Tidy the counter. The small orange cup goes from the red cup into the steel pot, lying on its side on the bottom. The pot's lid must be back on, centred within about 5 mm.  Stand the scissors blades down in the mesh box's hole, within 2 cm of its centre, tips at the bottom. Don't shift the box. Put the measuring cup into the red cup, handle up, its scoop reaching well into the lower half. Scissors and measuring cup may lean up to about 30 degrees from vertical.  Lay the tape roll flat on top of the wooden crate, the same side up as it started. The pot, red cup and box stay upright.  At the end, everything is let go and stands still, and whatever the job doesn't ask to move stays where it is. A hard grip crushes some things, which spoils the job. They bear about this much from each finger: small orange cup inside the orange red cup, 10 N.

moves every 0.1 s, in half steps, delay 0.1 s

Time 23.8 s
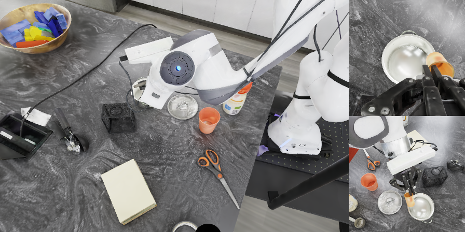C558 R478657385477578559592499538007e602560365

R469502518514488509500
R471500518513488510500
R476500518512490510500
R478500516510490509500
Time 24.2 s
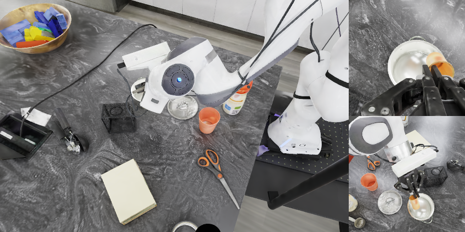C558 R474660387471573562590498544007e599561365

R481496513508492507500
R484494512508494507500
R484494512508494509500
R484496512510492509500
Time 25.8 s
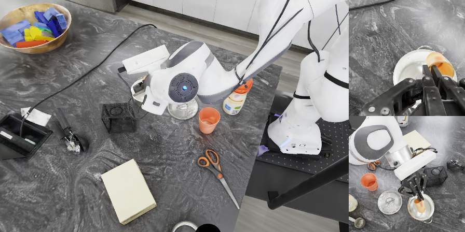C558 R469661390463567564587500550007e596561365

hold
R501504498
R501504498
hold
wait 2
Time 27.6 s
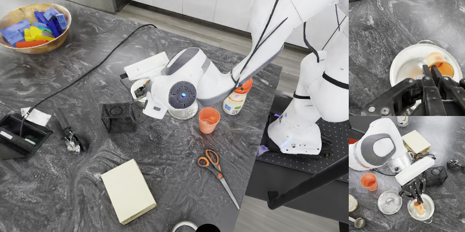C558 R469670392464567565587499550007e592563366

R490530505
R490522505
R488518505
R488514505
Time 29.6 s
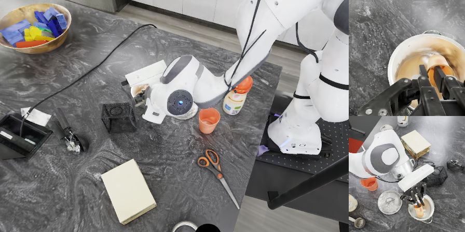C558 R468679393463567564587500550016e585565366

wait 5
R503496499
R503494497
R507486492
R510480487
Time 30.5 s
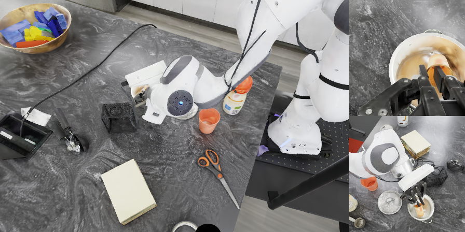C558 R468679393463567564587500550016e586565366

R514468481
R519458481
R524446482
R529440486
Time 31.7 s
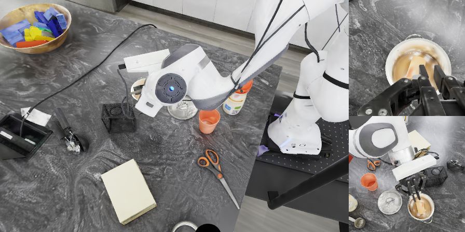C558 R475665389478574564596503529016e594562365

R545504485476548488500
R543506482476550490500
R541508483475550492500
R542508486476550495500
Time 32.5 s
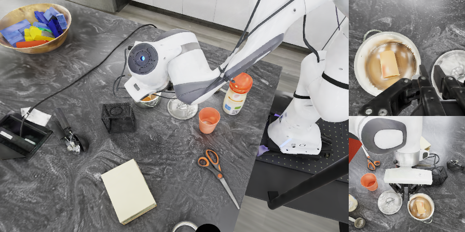C558 R486666386507588548598503481016e592563366

R545508485474552502500
R545506485474552502500
R547504483475550505500
R550502482477550507500
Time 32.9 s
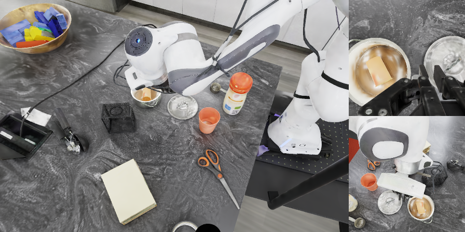C558 R490669385514593534590503456016e592563367

R554502481479550508500
R557506480478550510500
R555508479479550514500
R550512480478550516500
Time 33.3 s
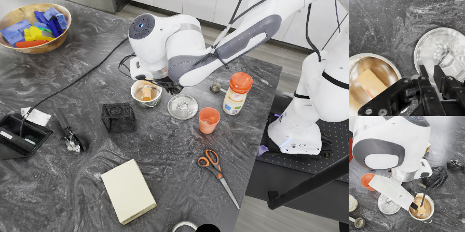C558 R495670384517596522576501435016e595562368

R548516481479550519500
R548516481481550521500
R543518482483546520500
R541516481486540519500
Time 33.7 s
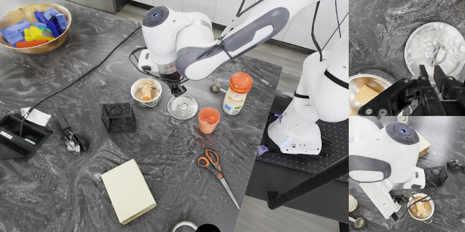C558 R498672383513598511559501419016e600561368

R537514482486536517500
R533512483488532517500
R530512484489530515500
R528510486491526514500
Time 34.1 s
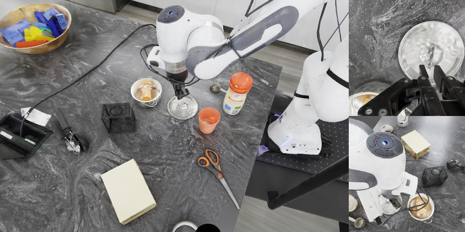C558 R502675382506600505541502409016e606560368

R523508486492522512500
R521506486493518510500
R519502487492512506500
R516500488492508504500
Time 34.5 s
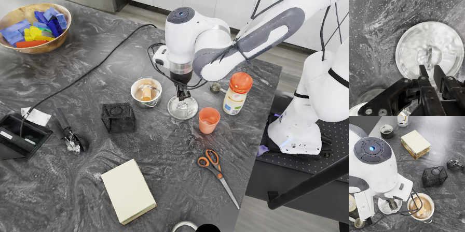C558 R503677382501600503531502405016e609559368

R514498490492504504500
R512496489495502503500
R512498489495502503500
R512498489
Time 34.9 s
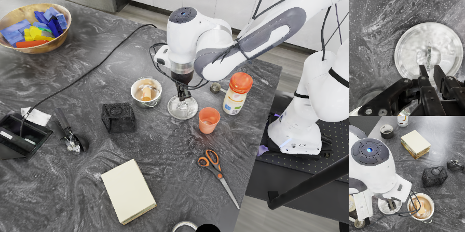C558 R504677381501600502529502404016e610559368

R511498491
R509498492
R504498495
R501498496
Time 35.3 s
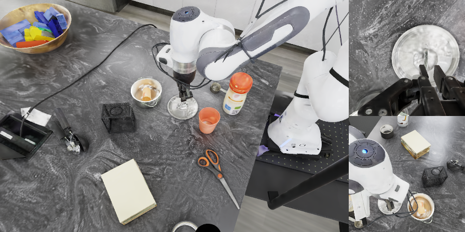C558 R505677381500600501527501404016e612559367

hold
hold
hold
hold
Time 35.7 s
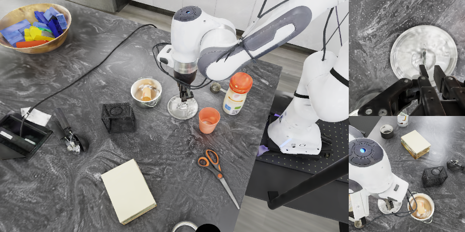C558 R505677380500600500528500404016e613559367

hold
hold
hold
hold
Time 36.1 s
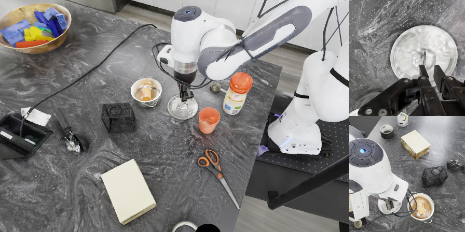C558 R505677380500600500528500404016e612559367

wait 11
R498502499
R498506499
R500514500
R500522500500498500500
R502530501
R504536499500496500500
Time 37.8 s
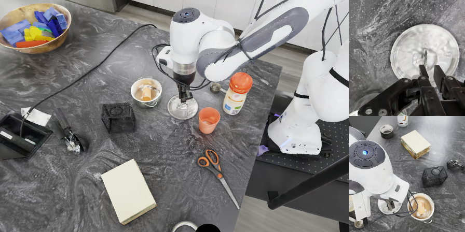C558 R505678380500600500529500404016e611559368

R506540500
R509542499
R509540499500496500500
R509536499
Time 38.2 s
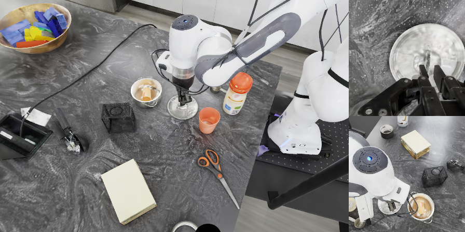C558 R504684380500600500530500405016e608559368

R509530499
R509524499
R509518499
R509512499
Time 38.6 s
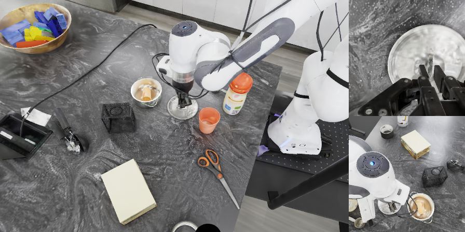C558 R504688380500600500531500405016e605560368

R509508499
R509508499
R509508499
R511508499
R511508499500500500484
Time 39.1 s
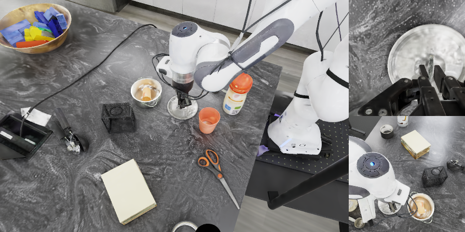C558 R504688380500600500531500405016e605560368

R511508499500500500484
R511508497500500500486
R511508497501500498494
R511508497501500498495
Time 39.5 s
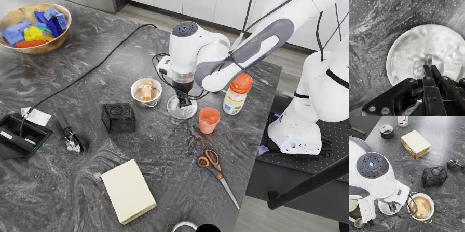C558 R504688380499600500531500405006e605560369

R511508497501500498495
R511508497
R511508497
R511508497
R511508497
R511502497
R511496497
R511478499
R509458499
R499428502
R490398505501500496495
R466374515502500494495
R449364522502500492495
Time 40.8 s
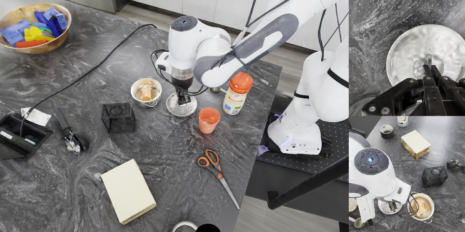C558 R503682381499600500531500405006e607559368

R434384530503500490495
R424408535504500489495
R424434537504498489495
R415464543504498487495
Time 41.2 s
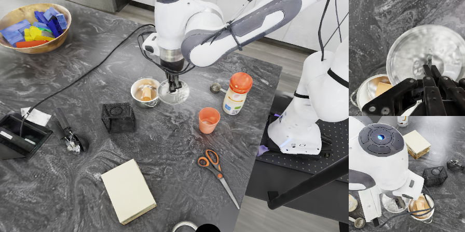C558 R494666383500600500531500405006e606560369

R410482545504500487495
R412490546506500487495
R421502545506500487495
R433510540506500487495
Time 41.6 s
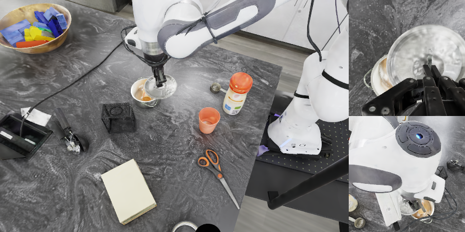C558 R482664387502600500531499405006e594562370

R445512535505500489495
R457508531505500489495
R469506526505498491495
R480502523506498494495
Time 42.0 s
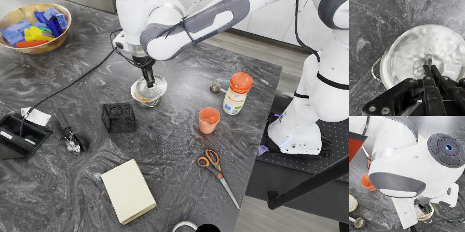C558 R473668390505600500531499405006e584566372

R487500521506500494495
R492498520506500494495
R492498520506500495495
R492494518506500495495
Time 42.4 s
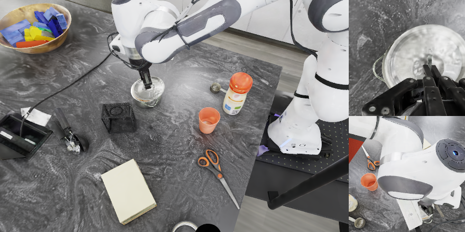C558 R471671390506600501531499405006e580568373

R495494517506500495495
R495496517506500495495
R497492516505500497495
R497490516
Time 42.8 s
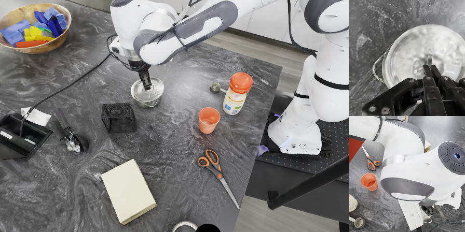C558 R471673391507600501531498405006e579569373

R497486516
R497484516
R497484516
R498486514
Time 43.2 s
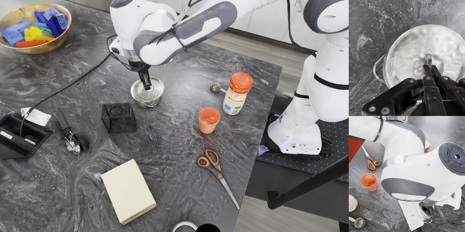C558 R471673391507600501532499405006e579569373

R500490508
R503494503
R503498497
R503500497
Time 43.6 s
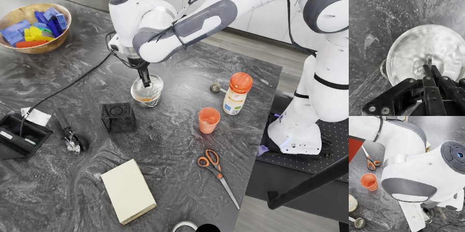C558 R470671393507600503532500405006e579569373

R501502496
hold
hold
hold
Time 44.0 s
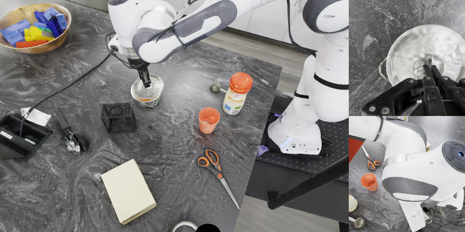C558 R471671393508600503532500405006e578569373

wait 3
R500502500
R498506499
R499512497
R497516497
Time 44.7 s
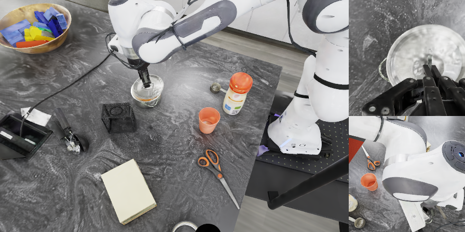C558 R471672393508600503531500405006e578569373

R494518498
R490516497
R486514498
R482510497
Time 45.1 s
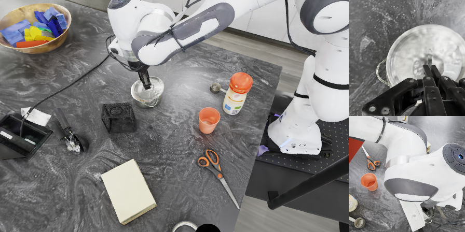C558 R471674392509600502531499405006e577570373

R478508497
R480508498
R482508498
R486508498
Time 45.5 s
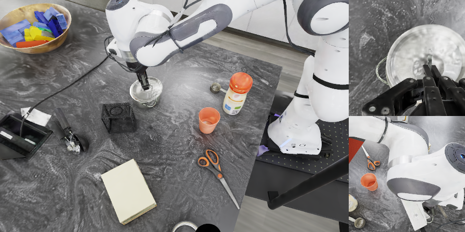C558 R469674392509600502531500405006e576570373

R490508499
R492508500
R494506500
R494506498
R494506498
R494506498
R496506499
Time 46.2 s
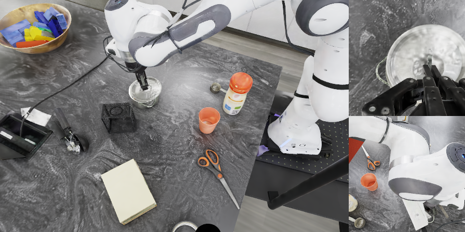C558 R468674392508600502531500405006e575571373

R496506499
R498506499
R500504500
R502504501
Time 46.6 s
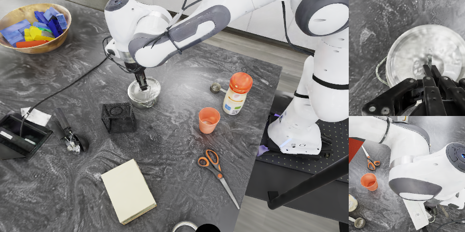C558 R467674392508600503531500405006e575571373

R502504501
R502504501
R502504501501500498514
R502504501501500498507
R502502501501500498506
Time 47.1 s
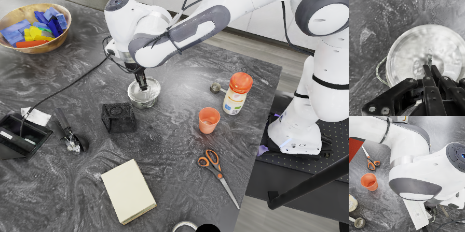C558 R467675392508600503531500405010e575571373

R504504501
R505504504
R505502504
R505502504
R505502504
R505502504
R505502504
R505502504499500497488
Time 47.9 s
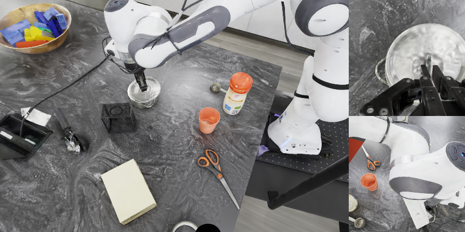C558 R467675391507600503531501405012e575571373

R505502504499500497488
R505502504499500497490
R506502502499500497494
R506502502499500497495
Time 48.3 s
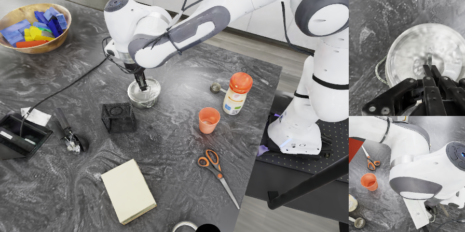C558 R467675391507600503531501405006e575571373

R506502502499500497495
R506502502
R506502502
R506502502
R506502502
R506500502
R506500502
R506496502
R504490501498500499495
R502488501497500503495
R499484502496500507495
R494482500494500513495
R489482496492500520495
R492482493490500524495
R498480493488498524495
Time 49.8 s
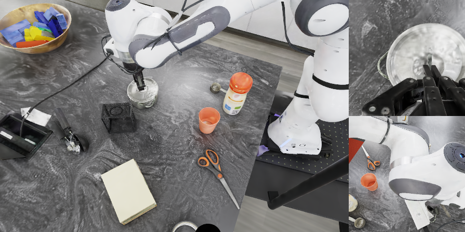C558 R464675392502600503531502405006e575571373

R508476494490498520495
R513478493491498516495
R514478494493496510495
R514480494493496508495
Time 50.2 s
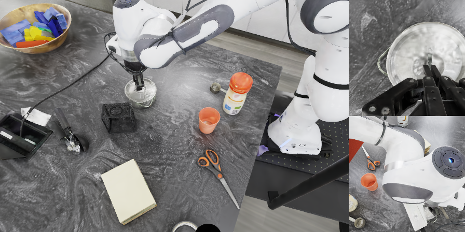C558 R462675391494600501530502405006e578569373

R514482494494496506495
R514482494494496505495
R514482494495498503495
R509484497
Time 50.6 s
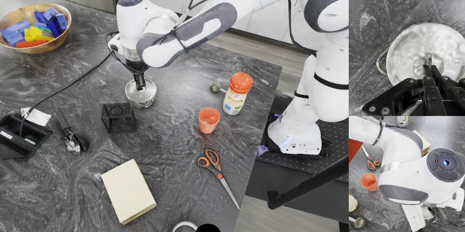C558 R463674391493600499530501405006e579569373

R505488497
R501494496
hold
hold
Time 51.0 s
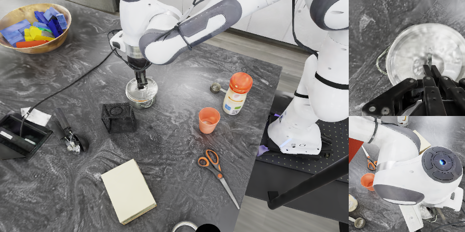C558 R464672391491600498531500405006e582567373

R497502501
R497502503
R497502503
R497502501
R496502501
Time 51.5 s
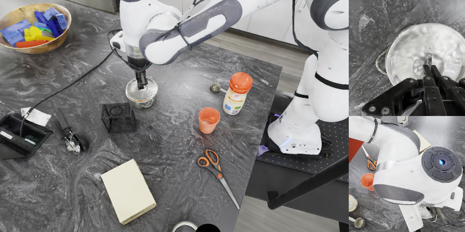C558 R464672391491600497531500405006e582567373

R496502499
R496502499
R496502501
R496502501
R496500501
R496498501
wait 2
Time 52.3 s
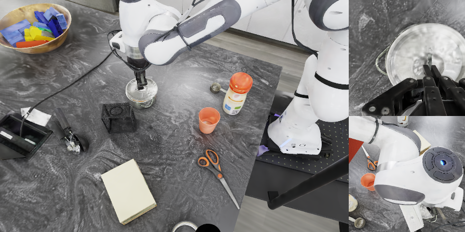C558 R464672391491600497531500405006e581568373

hold
hold
hold
hold
hold
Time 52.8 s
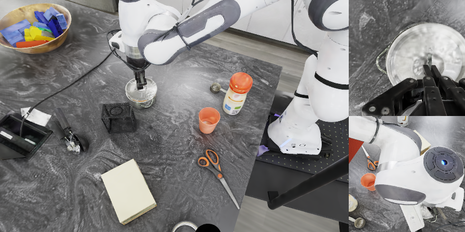C558 R464672391491600497531500405006e581568373

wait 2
R500500500
R500502500
R496502499
R494504500
R492506500
R490508499
R492508500
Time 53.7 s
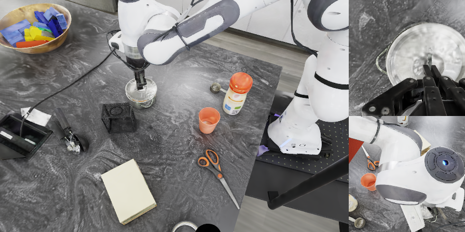C558 R463672391492600497531500405006e580568373

R492510500
R496508499
R498508499
R502506501
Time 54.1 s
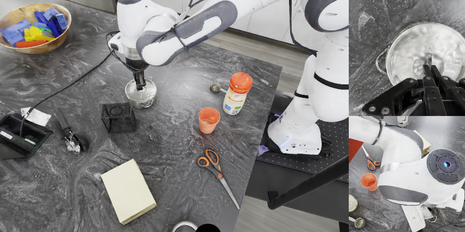C558 R463674391492600497531500405006e579568374

R504504501
R508504502
R512504502
R516504503
R520504504
R522504505
R524504505
R524504505
R524504505
